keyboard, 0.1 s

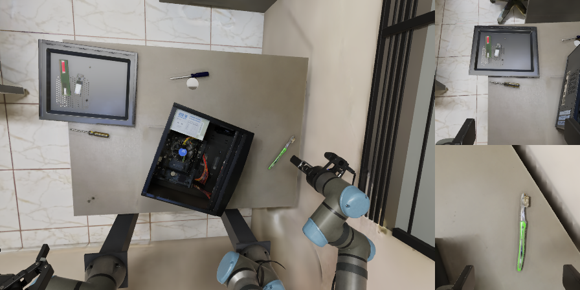R 478 836 -230, 6 99 12, 83 2 -56, 88. L -320 530 -296, 4 88 47, 100 -1 -7, 88. Camera 1058, 18 97 -17, 98 -18 0

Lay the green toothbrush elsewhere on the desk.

R> d1 f17 s4 k1 e1 j1
